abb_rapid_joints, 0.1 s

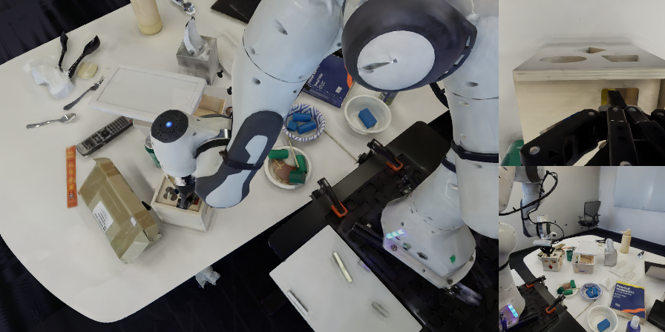R joints 28 36 11 -124 -19 159 18, 413 362 130, 0 0 -100, -60 80 0, 0. Camera 60 470 978, 35 -30 -89, -63 -78 1
MoveAbsJ [27.9,36.2,11.0,-124.3,-19.5,159.1,17.8], vmax, fine, tool0;
g_MoveTo 0.0;

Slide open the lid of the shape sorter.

MoveAbsJ [23.8,35.7,11.5,-124.6,-19.6,159.0,13.8], vmax, fine, tool0;
